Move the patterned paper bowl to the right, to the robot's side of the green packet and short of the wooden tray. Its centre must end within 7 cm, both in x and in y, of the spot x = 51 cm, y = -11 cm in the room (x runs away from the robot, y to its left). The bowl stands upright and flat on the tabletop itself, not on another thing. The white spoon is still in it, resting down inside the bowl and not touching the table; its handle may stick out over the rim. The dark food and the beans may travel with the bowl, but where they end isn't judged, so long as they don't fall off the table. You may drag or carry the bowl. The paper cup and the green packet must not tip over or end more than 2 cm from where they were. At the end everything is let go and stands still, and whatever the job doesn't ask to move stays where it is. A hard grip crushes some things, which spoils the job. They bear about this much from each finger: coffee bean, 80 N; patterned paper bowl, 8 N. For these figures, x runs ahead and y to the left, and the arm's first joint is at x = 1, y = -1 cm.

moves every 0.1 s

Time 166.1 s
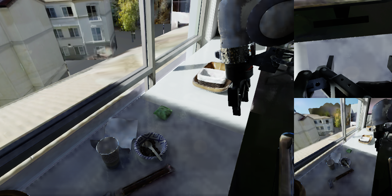C534 R580589359523596482436501424088e661486310

R489503502501501501486
R478507503502502502486
R459513506503504503488
R443518507504506503500
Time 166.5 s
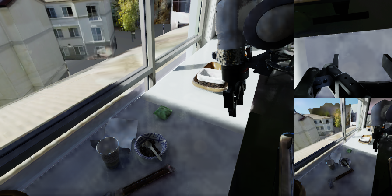C534 R577591360521596484435501424073e659485312

R428523508504508504500
R418527509504508504500
R413530510504509505500
R411532511504509505500
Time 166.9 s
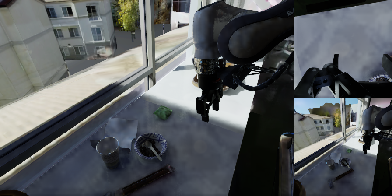C534 R554599363514598489430502429073e643484321

R411534512504510505500
R412536513504510505500
R414538515505509505500
R415541516506509504500
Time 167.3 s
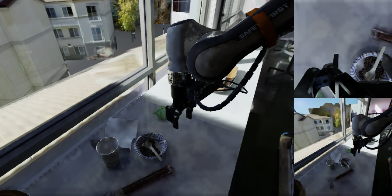C534 R530609365506600493423500436073e625488331

R418545515506509504500
R419548515506508505500
R428549513505507504500
R436548513504506503500
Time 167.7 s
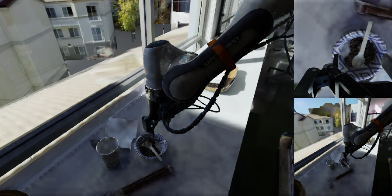C534 R509622367501600497419499442073e608497339

R451541512503504502500
R462534512503503501500
R475521510503502500500
R484510509
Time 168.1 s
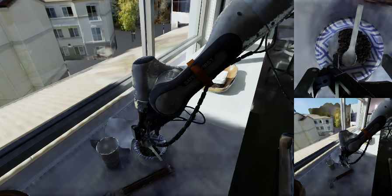C534 R500632369501600498417499444073e598505343

R489502507
R493499506
R495499506
R497500505
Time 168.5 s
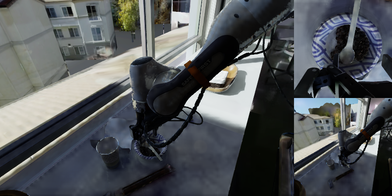C534 R498632369500600499417499444073e597506344

R498501504
R499501502
hold
hold
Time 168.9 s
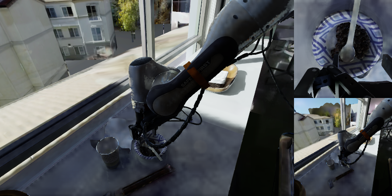C534 R497633370500600500417500444073e596506344

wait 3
R505503503
R510508506
R512519508
R513528508
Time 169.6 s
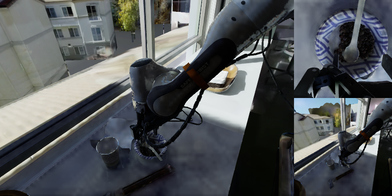C534 R499635372502600501416502445073e595507344

R510536505499499501500
R506541503
R503537501499498502500
R501531500499498502500
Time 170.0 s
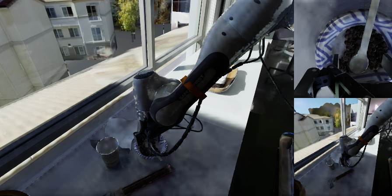C534 R501645373502600500416502445073e592511346

R500522500499498503500
R499514501499498503500
R500507503500498503500
R502502505
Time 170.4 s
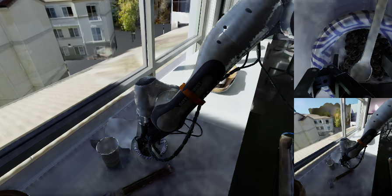C534 R502651373502600500416502445073e590514347

R506500507
R510499509
R517499512
R523497514
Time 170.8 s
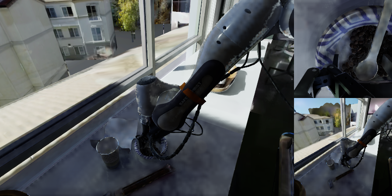C534 R503652375502600500416502445073e591514348

R531496518
R538494520
R546494523
R551494525
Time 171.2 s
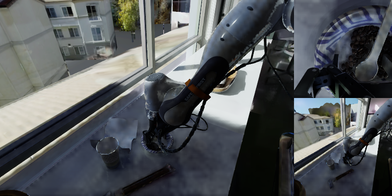C534 R510652382502600500416502445073e594512350

R554494525
R556495525
R556495524
R556495523
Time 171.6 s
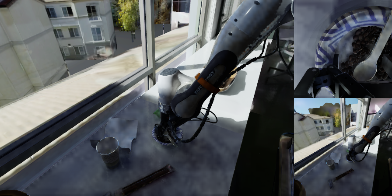C534 R525652393502600501417502445073e600508353

R555496522
R554496522
R554496522
R554497522
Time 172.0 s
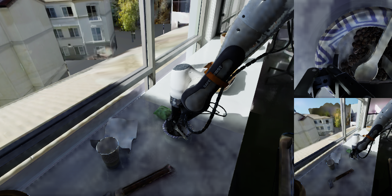C534 R537652401502600501417502444073e606505356

R554497521
R553497521498500502500
R550497519498500502500
R547497518499499503500
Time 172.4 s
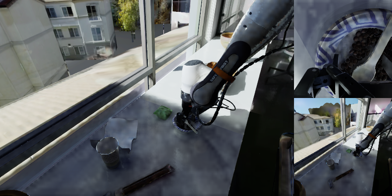C534 R552652411503600500417503445073e612503359

R539496513499499503500
R533495509499499503500
R522495502499499503500
R513495497499499503500
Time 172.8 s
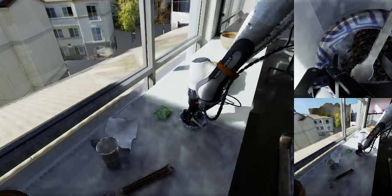C534 R560652416503600500417502444073e615502360

R508495494499499503500
R506495493499499503500
R505495494500500503500
R505495494500500503500
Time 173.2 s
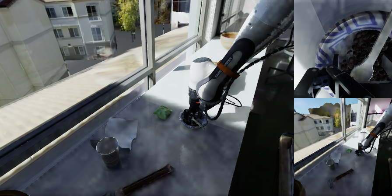C534 R561652415502600499417502444073e615502360

R505495495
R504495497
R502496499
R500497500
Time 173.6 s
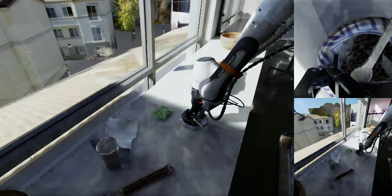C534 R563651414501600500417500444073e617500359

R498499500
R497501500
R497502500
R498502500
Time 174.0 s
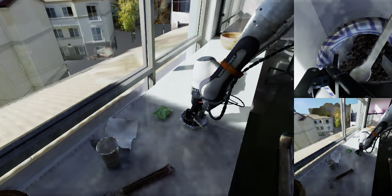C534 R563651414500600500417500444073e617500358

R498502501
R499502501
R499502501
R499502501
R499502501
R499492500
R500482500
R500462500
R502444500
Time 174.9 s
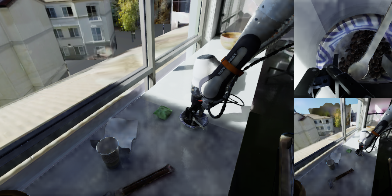C534 R561647415499600500417500445073e619498356

R504429498499499499515
R506421496499499499515
R506429494499499499512
R507441493
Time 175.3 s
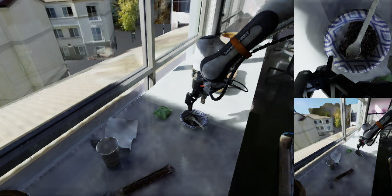C534 R561627416498600501417499445088e626491347

R507463493498499498500
R507481493498499498500
R507493494498499498500
R506498495498499498500
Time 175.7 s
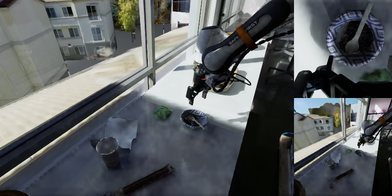C534 R561621415498600501417499444088e629489342

R506498495498499498500
R506498495498499498500
R504497496
R503497498
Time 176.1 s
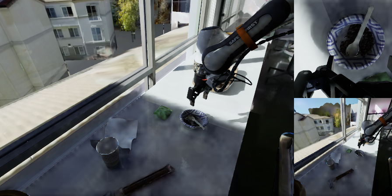C534 R562621414500600500417500444088e629489342

R501496499
R501497500
R500498500
hold
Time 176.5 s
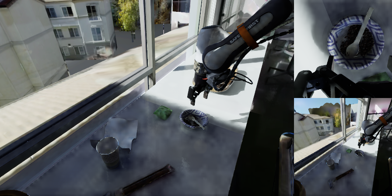C534 R562620414500600500417500444088e630489342

hold
hold
hold
hold
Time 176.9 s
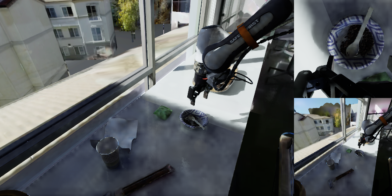C534 R562620414500600500417500444088e630489342

hold
hold
hold
hold
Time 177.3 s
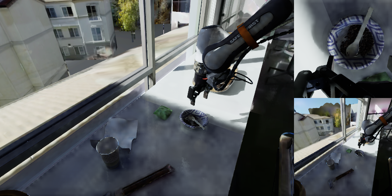C534 R562620414500600500417500444088e630489342

hold
hold
hold
hold
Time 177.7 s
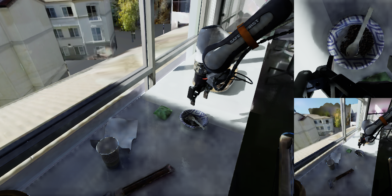C534 R562620414500600500417500444088e630489342

done
